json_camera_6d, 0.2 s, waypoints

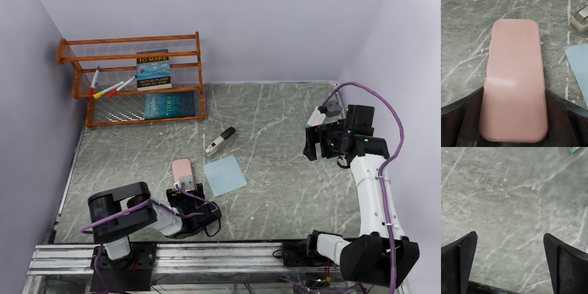R 312 2 863, -19 -15 97, 96 -24 15, 79. L -129 149 984, -22 -69 69, 97 -18 14, 70. Camera 952, 1 -50 -86
{"right": {"position": [0.312, 0.002, 0.863], "rotation": [-0.206, -0.960, -0.192, 0.959, -0.237, 0.155], "gripper": 0.079}, "left": {"position": [-0.129, 0.149, 0.984], "rotation": [-0.028, -0.701, -0.713, 0.974, -0.179, 0.138], "gripper": 0.070}}

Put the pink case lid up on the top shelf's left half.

{"right": {"position": [0.312, 0.003, 0.863], "rotation": [-0.206, -0.960, -0.191, 0.959, -0.237, 0.155], "gripper": 0.079}, "left": {"position": [-0.128, 0.130, 0.954], "rotation": [-0.034, -0.700, -0.713, 0.974, -0.183, 0.134], "gripper": 0.029}}
